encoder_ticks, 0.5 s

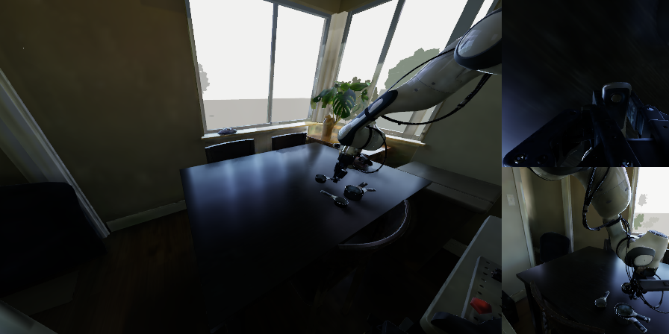R joints -35 53 9 -95 8 147 -82, 604 -276 47, 9 17 -98, -71 70 6, 27. Camera 186 503 504, 79 -41 -46, -47 -89 0
1653,2656,2145,972,2143,3726,1120,27

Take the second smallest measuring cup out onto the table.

1640,2706,2163,1012,2146,3744,1092,0
